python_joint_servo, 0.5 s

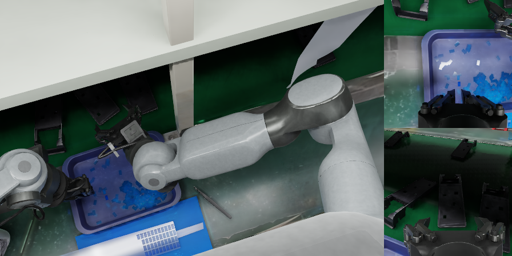R joints -2 69 -76 93 92 1 55, 531 92 82, 71 29 -64, 38 -92 0, 89. L joints -18 -30 83 -109 -142 32 -46, 341 190 88, 0 -20 -98, 0 -98 20, 14. Camera 117 -10 1092, 30 -9 -95, -30 -95 0
right.servo_j([-0.037, 1.204, -1.320, 1.621, 1.600, 0.014, 0.955])
right.gripper.move(0.089)
left.servo_j([-0.311, -0.528, 1.452, -1.895, -2.485, 0.554, -0.799])
left.gripper.move(0.014)

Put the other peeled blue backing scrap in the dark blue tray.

right.servo_j([-0.033, 1.199, -1.318, 1.630, 1.602, 0.013, 0.959])
left.servo_j([-0.315, -0.524, 1.450, -1.899, -2.487, 0.557, -0.801])
